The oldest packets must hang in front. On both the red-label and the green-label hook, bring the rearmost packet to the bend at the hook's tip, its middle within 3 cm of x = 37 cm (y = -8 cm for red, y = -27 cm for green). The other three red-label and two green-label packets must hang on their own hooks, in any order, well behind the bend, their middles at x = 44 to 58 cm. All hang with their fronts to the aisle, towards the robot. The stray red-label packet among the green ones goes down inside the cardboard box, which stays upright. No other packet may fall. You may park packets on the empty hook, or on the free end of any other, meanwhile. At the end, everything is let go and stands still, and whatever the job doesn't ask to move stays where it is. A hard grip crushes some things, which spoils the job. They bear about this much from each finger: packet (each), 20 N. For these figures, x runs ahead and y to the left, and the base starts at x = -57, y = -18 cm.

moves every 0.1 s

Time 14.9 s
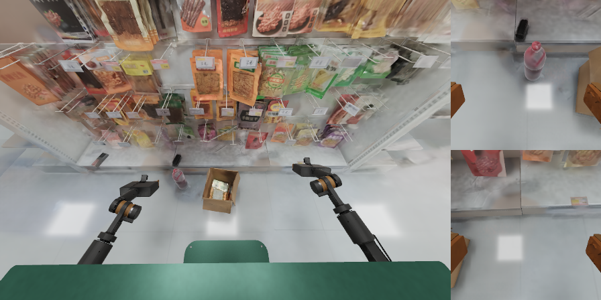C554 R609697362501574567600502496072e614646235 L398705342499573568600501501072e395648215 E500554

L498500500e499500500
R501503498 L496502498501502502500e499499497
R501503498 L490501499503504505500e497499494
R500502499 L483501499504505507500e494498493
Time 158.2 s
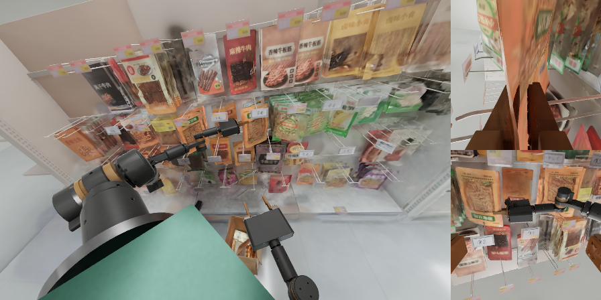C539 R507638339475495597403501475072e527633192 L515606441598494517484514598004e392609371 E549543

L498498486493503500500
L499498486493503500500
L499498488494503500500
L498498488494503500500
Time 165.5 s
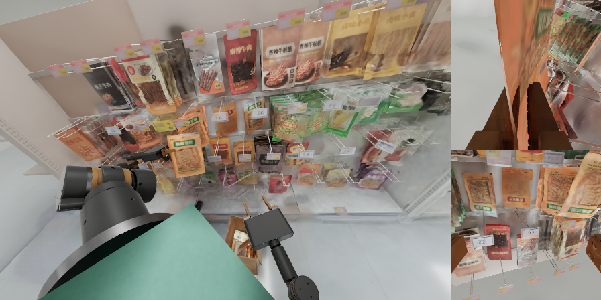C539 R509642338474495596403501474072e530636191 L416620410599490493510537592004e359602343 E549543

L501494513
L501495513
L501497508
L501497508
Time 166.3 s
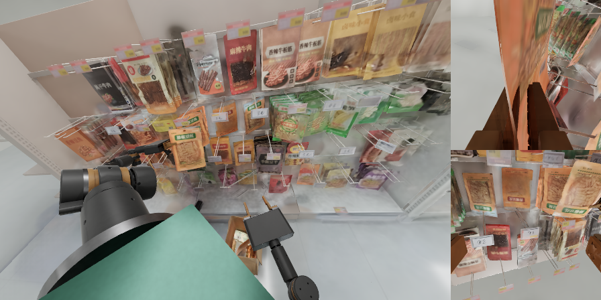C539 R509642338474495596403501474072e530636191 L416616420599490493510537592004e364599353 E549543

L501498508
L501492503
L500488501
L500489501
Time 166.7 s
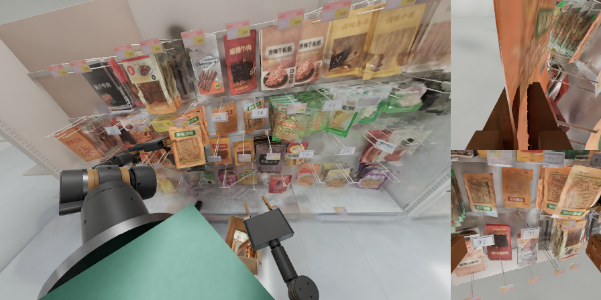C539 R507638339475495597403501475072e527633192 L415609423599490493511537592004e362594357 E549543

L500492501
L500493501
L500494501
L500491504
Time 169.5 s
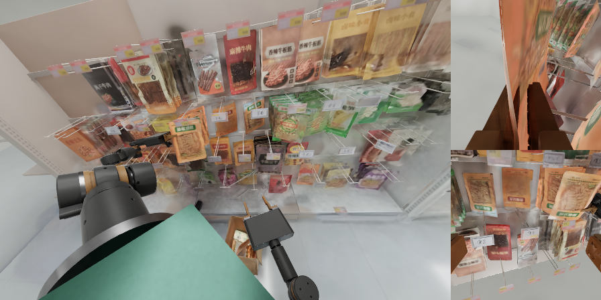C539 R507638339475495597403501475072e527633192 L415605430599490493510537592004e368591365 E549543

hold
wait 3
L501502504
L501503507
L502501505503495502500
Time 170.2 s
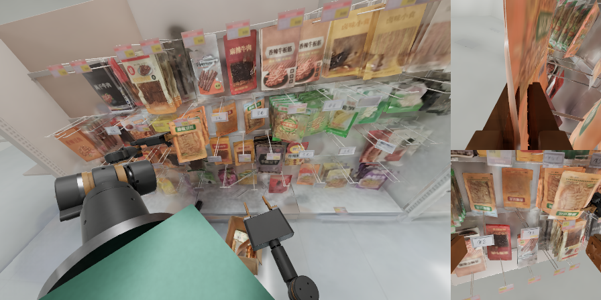C539 R507638339475495597403501475072e527633192 L415606431599490492511537592004e370590368 E549543

L503499502506490504500
L499499500506488504500
L499501498505488504500
L500501498505488503500
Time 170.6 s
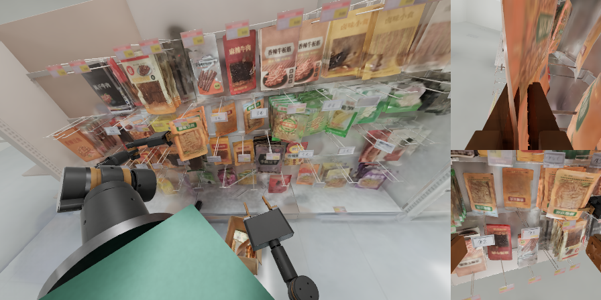C539 R507638339474495597403501474072e527633192 L417606433599497511490528596005e357594350 E549543

L501501499505488503500
L502502502507489502500
L501503504508489501500
L502503506508489501500
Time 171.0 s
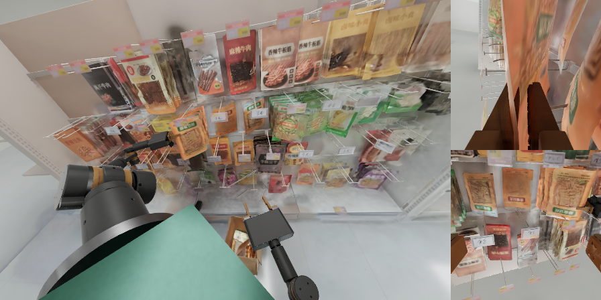C539 R507638339474495597403501474072e527633192 L418607434596498529472517595005e354600337 E549543

L503502506509490501500
L504502507509489500500
L504503507509489500500
L502502505509489500500
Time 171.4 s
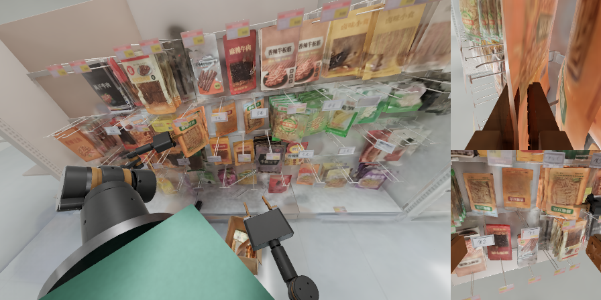C539 R507638339474495597403501474072e527633192 L420608437591495542458505591005e355607330 E549543

L501500502508489499500
L501501503504494499500
L503502504
L502501503501500500516
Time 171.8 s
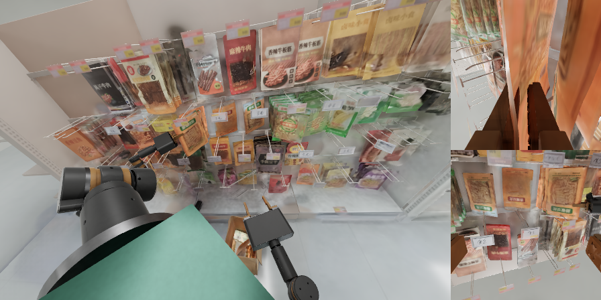C539 R507638339474495597403501474072e527633192 L420609439586491550449499586008e358613325 E549543

L500499501501500500516
L500499500500499500509
hold
hold
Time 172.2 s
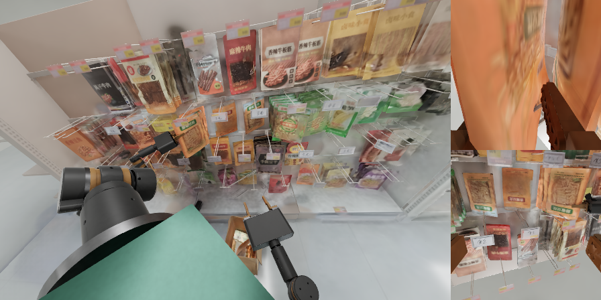C539 R507638339474495597403501474072e527633192 L421608439586490550449499586020e358613325 E549543

hold
L495501497
L490501493
L488502493
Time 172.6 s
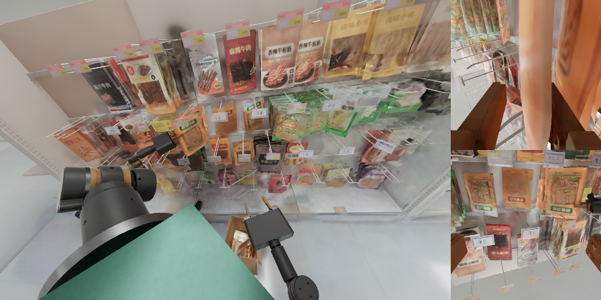C539 R507638339474495597403501474072e527633192 L419609438586490551449499586020e358613324 E549543

L487502493
L488501493
L488501493
L489501494
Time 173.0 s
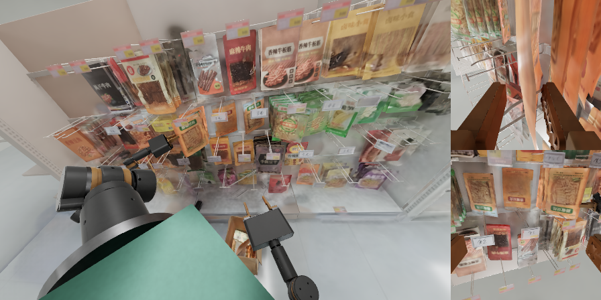C539 R507638339474495597403501474072e527633192 L413609435586490551449499586020e356612321 E549543

L492501491
L495501488
L496501486
L496501486
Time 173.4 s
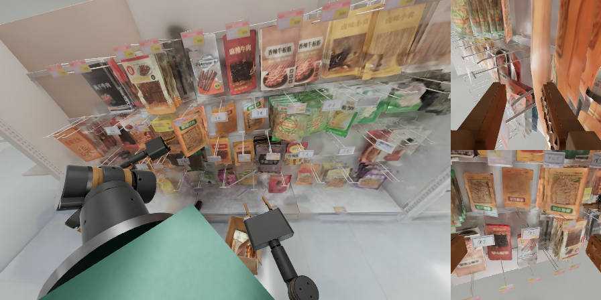C539 R507638339474495597403501474072e527633192 L411610430586490551449499586020e356612316 E549543

L496501487
L496501487
L497500489
L498500489
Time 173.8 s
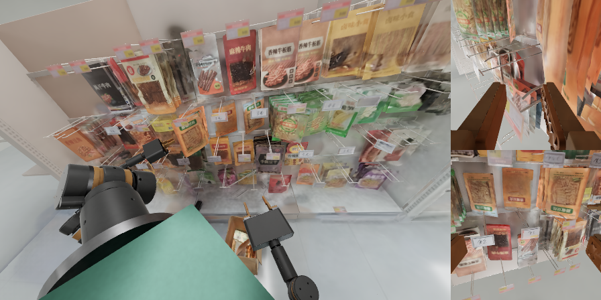C539 R507638339474495597403501474072e527633192 L410610425586490551449499586020e355612311 E549543

L499500487
L498501486
L498501487
L499500487
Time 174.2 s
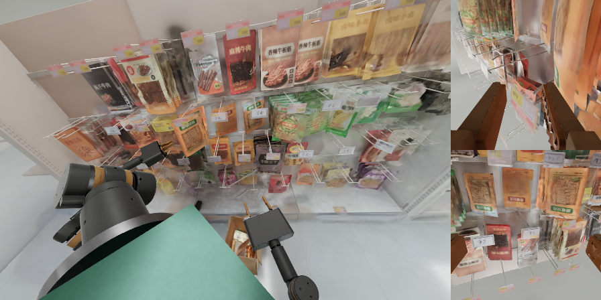C539 R507638339474495597403501474072e527633192 L409610419586490551449499586020e355612306 E549543

L499500487
L498500488
L499500493
L498490480
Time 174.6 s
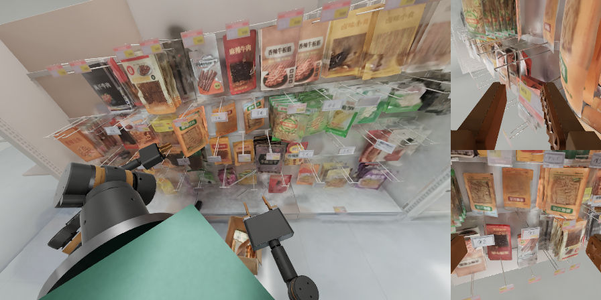C539 R507638339474495597403501474072e527633192 L409610415586490551449499586020e355612302 E549543

L497478464
L497486476
L498498494
hold
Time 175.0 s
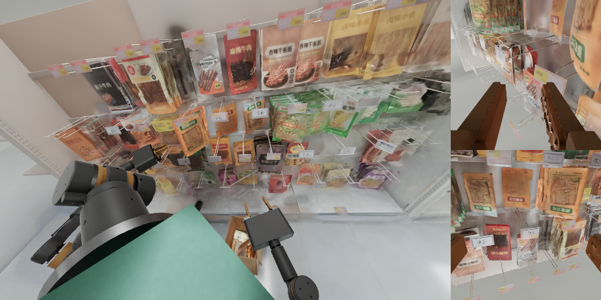C539 R509642338474495596403501474072e530636191 L410608404585490551449499586020e356614290 E549543

hold
hold
L505503504e501502503
L518512512498499500500e505508509
L536520520497498500500e510516515
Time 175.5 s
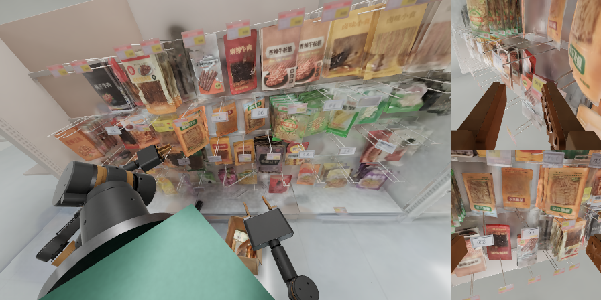C539 R509642338474495596403501474072e530636191 L415612408584492553447501585020e358616293 E549543

L554524527497498499500e516523522
L567523529498499499500e521526528
L576517528499498500500e524527532
L581508526e527526534
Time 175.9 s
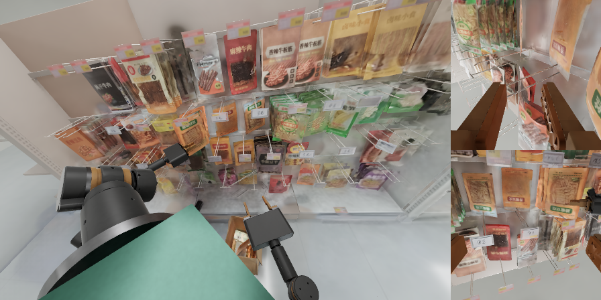C539 R509642338474495596403501474072e530636191 L440622419582494556444504583020e365625303 E549543

L579499521502499499500e529523535
L574490516504498499500e528519532
L562486511503498499500e525514528
L546485505e519510521
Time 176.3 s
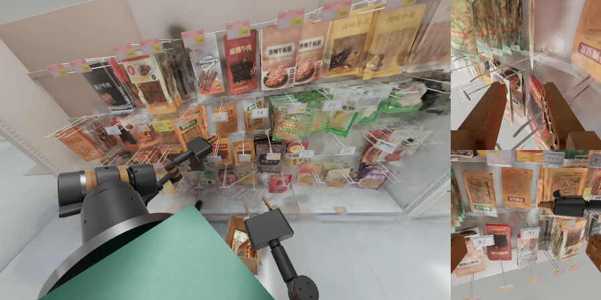C539 R509642338474495596403501474072e530636191 L470620427581492558441501581020e376633316 E549543

L528489502502500499500e512505513
L510495500e504502505
L502499500
hold
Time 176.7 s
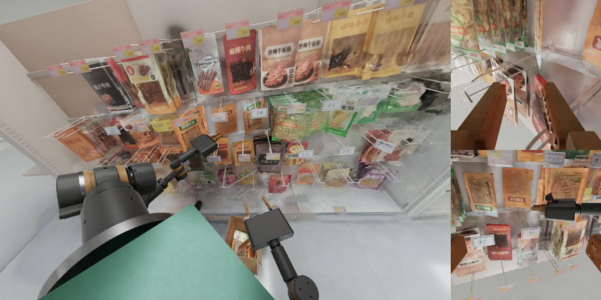C539 R507638339474495597403501474072e527633192 L476613429581490558442500581020e378631322 E549543

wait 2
L503501504e502500505
L513504516e512503516
L526506530499500499500e526506530
L536504541e536506540
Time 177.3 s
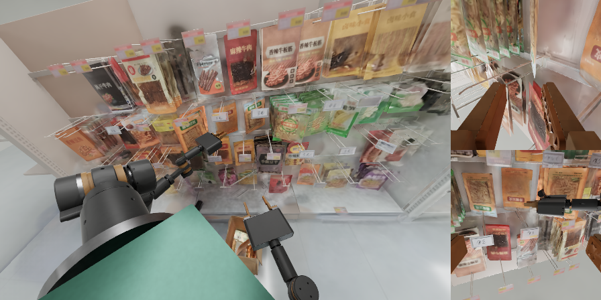C539 R509642338474495596403501474072e530636191 L485619437580491559441501581020e387636329 E549543

L542500545e541502546
L545494545e542497548
L542490541e539492544
L533488531502500501500e530491534
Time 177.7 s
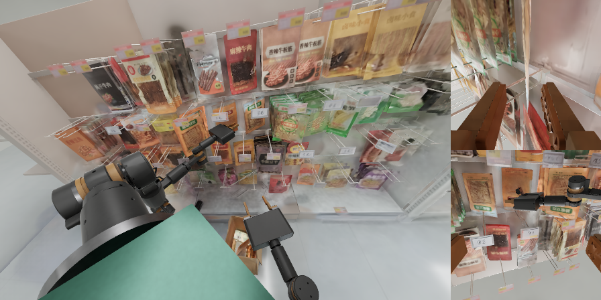C539 R509642338474495596403501474072e530636191 L502618454581491559441501581020e402635346 E549543

L521491520e519493522
L508495508e508497509
L502498501
hold
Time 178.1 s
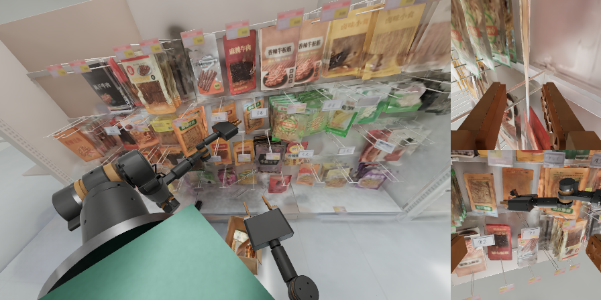C539 R507638339474495597403501474072e527633192 L504612459581490558442499581020e404630353 E549543

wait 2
L505499504500499500500
L509498508500497500500
L511497508500497500500
L511498508500497500500
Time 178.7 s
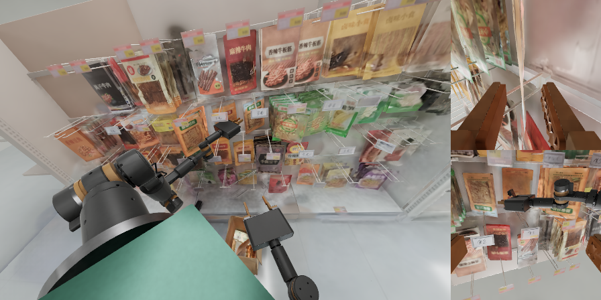C539 R507638339474495597403501474072e527633192 L507612462578491561438499579020e408630354 E549543

L510498507500497499500
L506498503
L505499504
L507499506
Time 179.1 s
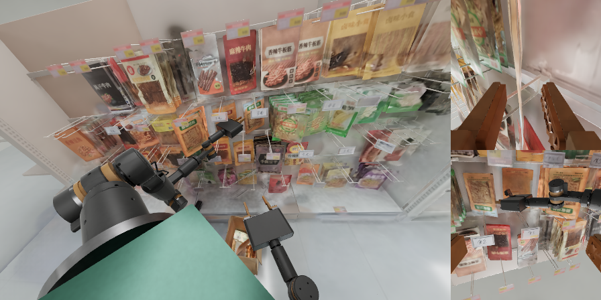C539 R507638339474495597403501474072e527633192 L510612465577490563437500577020e413630355 E549543

L507498505
L506498504
L506499505
L505499504
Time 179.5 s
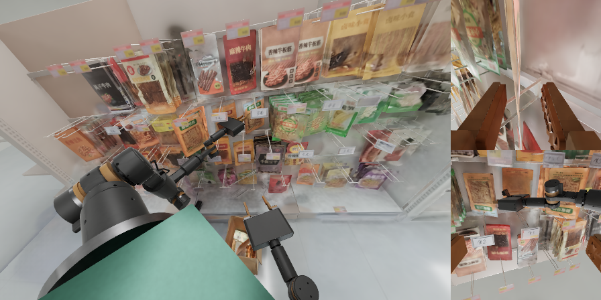C539 R507638339474495597403501474072e527633192 L512611467577490563436500577020e416629356 E549543

L505498503
L504499503
L503499503
L503499503
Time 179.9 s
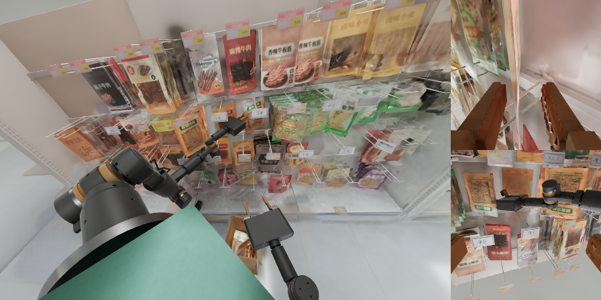C539 R507638339474495597403501474072e527633192 L514611468577490563436500577020e417629358 E549543

L503499502
L503500502
L502500501
L502499500500500500493
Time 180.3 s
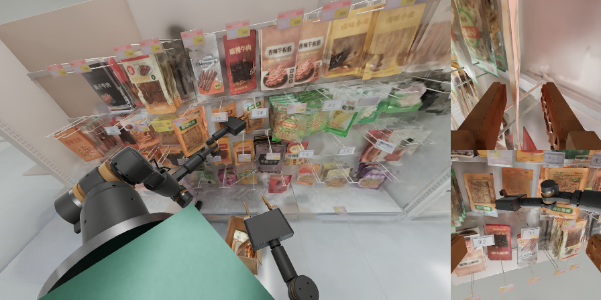C539 R507638339474495597403501474072e527633192 L515611469577490563436500577019e419628358 E549543

L503499500500500500493
L503499500
L502499500
L502500500
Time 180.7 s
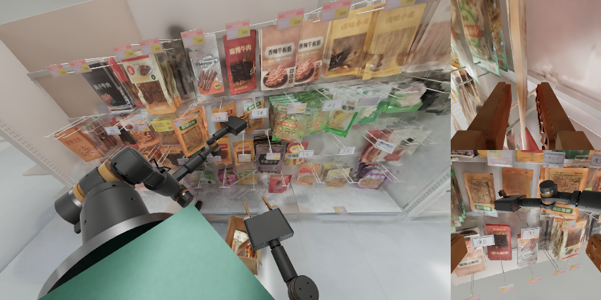C539 R507638339474495597403501474072e527633192 L516611469577490563437500577014e419628358 E549543

L503500500
L503499499
L502499499
L502500500
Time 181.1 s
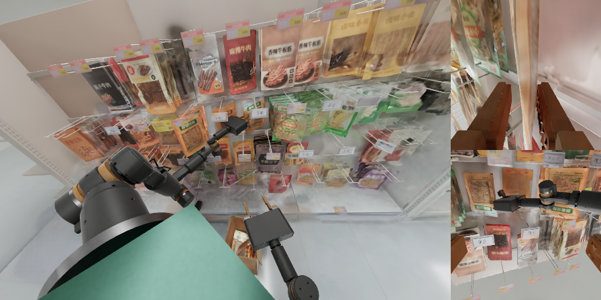C539 R507638339474495597403501474072e527633192 L517611468577490563437500577014e420628358 E549543

L503500500
L503499499
hold
L500499500500500500491
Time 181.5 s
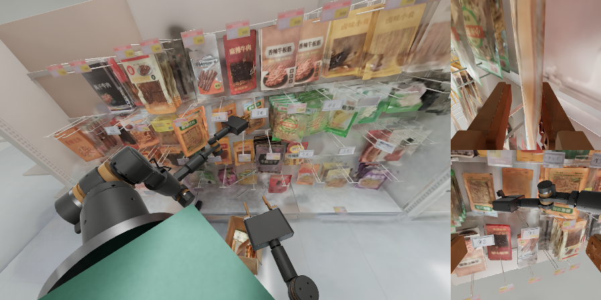C539 R507638339474495597403501474072e527633192 L518611468577490563437500577011e421628358 E549543

L500499500500500500491
hold
hold
hold
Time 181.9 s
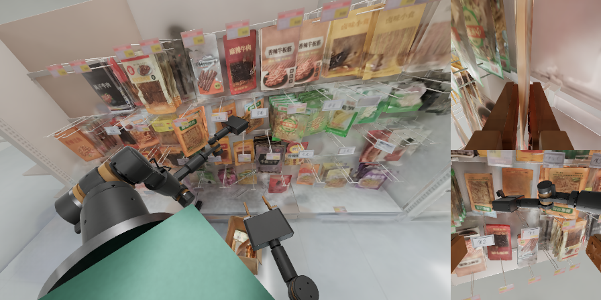C539 R507638339474495597403501474072e527633192 L518610468577490563437500577005e420628359 E549543

hold
L500500500500500500506
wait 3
L499499495500503501500
L497497489500505501500
L496498487501506501500
